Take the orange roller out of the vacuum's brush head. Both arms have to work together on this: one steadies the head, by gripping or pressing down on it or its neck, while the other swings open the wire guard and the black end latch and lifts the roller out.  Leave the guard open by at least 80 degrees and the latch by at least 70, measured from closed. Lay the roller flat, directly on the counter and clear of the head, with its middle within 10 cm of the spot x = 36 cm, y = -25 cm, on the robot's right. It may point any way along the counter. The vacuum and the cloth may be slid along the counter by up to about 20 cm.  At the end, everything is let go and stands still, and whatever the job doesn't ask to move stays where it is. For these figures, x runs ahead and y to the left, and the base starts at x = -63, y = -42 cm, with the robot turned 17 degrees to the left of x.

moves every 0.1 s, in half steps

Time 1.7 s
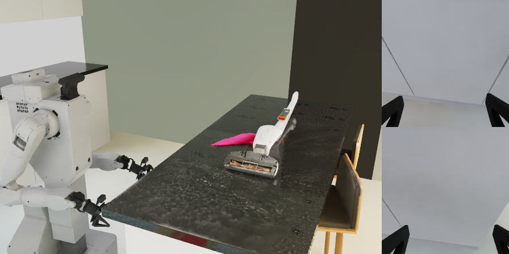C520 R403772665589535471468502405089e254765719 L442776785589537474471504404089e289764828 E500522

R505458515497488505460 L498458492505514503472 B500500502
R513414534496476508460 L494414483510528505472
R516382537492472507465 L498382482511534501485
R520378536491472505485 L505378484512532498500
R519384540494472506500 L501384479511534503500
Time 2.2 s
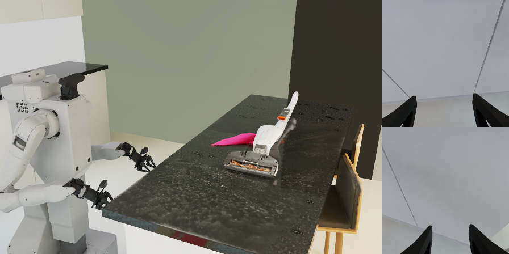C520 R404753672589543487488496401039e256766704 L440757781578545457449509415061e300764842 E500522

R519384538494472506500 L499384479511534503500
R516388537492472507500 L500380481513534500500
R516424522494482502500 L503420489508520498500
R510422530492476509500e532388180 L500420487508522499500e643400685
R511394545490466516500e569340132 L494408483510530505500
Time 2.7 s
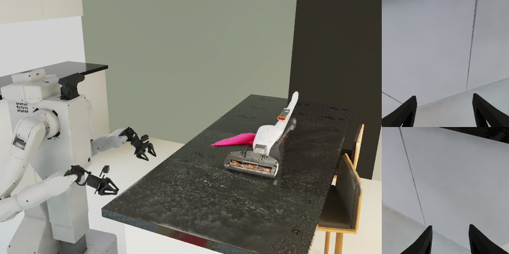C520 R407737677590544499501495400039e263764678 L439738778569548446434512426061e322761861 E500522

R513358553489458518500e611294101 L490380476515542508500e727288750
R514328561486452521500e647246088 L489346474521550508500e762236753
R507352554484458522500e634244121 L490358476519546506500e741242728
R506332557482452527500e659214132 L485334473524554509500e758198721
R498354545482458527500e641214165 L484350478524548509500e732204700
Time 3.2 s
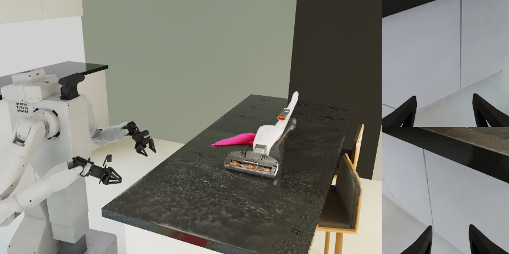C520 R412724684590543511515495401039e273754650 L439729775561551439425512435061e338747879 E500522

R506342544478454530500e662194186 L489330472527554510500e748166684
R502364531478462530500e638202221 L487346475527548510500e721176665
R496384520478470528500e615212254 L489362480524542509500e694186647
R506368519476466531500e631210278 L494342477527548510500e699142632
R502386508478472528500e607224307 L494360481524542509500e672154618
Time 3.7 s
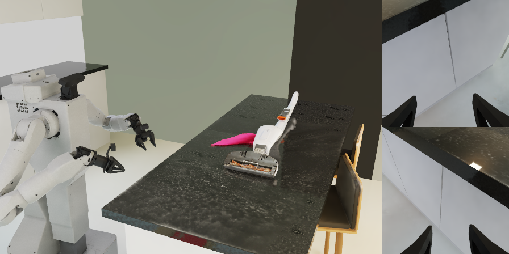C520 R414713691586546522528493404039e285739629 L439719772552554433417514447061e354731892 E500522

R525376506478468528500e629214323 L508344474527548510500e681156588
R523390499479472526500e606228343 L511360482526542508500e653178574
R546378498478468528500e627212355 L524340477527548510500e664254530
R541388491479472526500e607224370 L526352489526540508500e637272527
R561384488479470526500e621224382 L542346486527542510500e644294503
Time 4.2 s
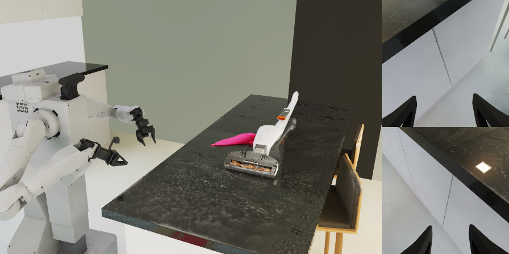C520 R417706696581551530540491409039e297724617 L439710766540558429409515461061e371712897 E500522

R558394483481474525500e604234394 L538358494524538509500e624304506
R578388481481470525500e618232404 L553350489527542510500e637306489
R572396476482474523500e602242414 L551356496524538509500e620314492
R566402470484478522500e586250421 L549366501523532507500e606322495
R577400471484476522500e593258431 L556360498524536509500e613328484
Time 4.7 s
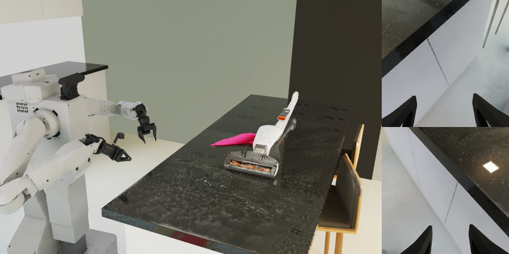C520 R421702699576555535548490413039e306713612 L440705763532561428405515471061e380705896 E500522

R571406466483480520500e578266436 L554368503521532508500e599336487
R594404465483476520500e594272448 L572362495524536509500e616344468
R587410463485480518500e581282452 L569370498521534508500e604350472
R580416461487484517500e570290456 L566376502521530506500e593356476
R599414463487480517500e586298467 L580370493523536507500e612364455
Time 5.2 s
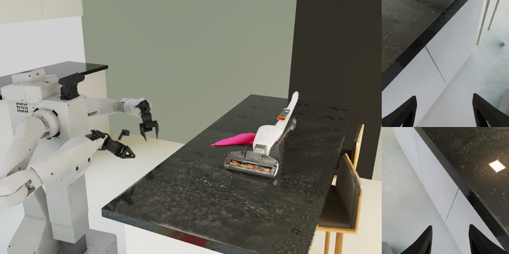C520 R425699700571559539554490417039e312702608 L442701760525564427403513479061e387698894 E500522

R593418463488482514500e575306471 L577378496521532506500e600368459
R613416465486478515500e593312482 L590370487523538507500e617372440
R604422464488480514500e581318484 L585378489521534506500e606376446
R594428465489484512500e569326486 L577386491520530504500e596380452
R610424470487480513500e587330495 L591380481521536506500e610380432
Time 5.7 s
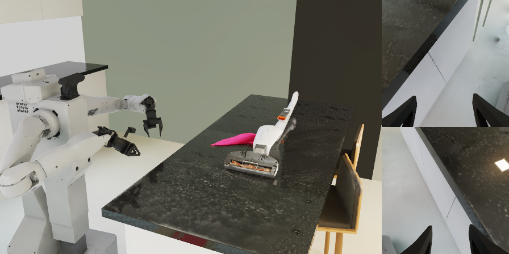C520 R432696699566563542559491420039e319691606 L447696759519567428402513486061e393693892 E500522

R600430471489482510500e575338497 L582388481520534504500e601384437
R618428476489478510500e593340507 L595382469521538506500e616382418
R606434476488480508500e580348507 L586390474520536504500e604386426
R620434480489476510500e594348517 L598384464520540504500e615382408
R605438480488480508500e579356516 L588392467520536502500e603386416
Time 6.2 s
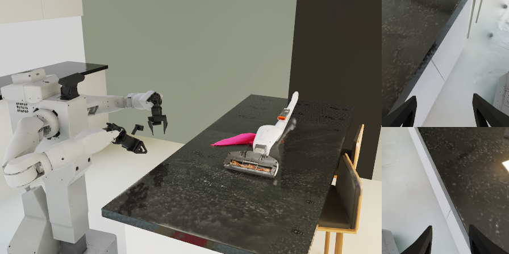C520 R440692698560566546565492425039e326680606 L453691757511570430401510495061e400687887 E500522

R619438484488476508500e593356528 L598388459522540503500e612382400
R601444486489480506500e578368525 L587398463520536502500e599388411
R612442488487478506500e592372535 L595394456521540501500e606384394
R622442494487474506500e602378547 L603390449522544503500e611380377
R601450494489480506500e585398541 L591400455520538502500e595390391
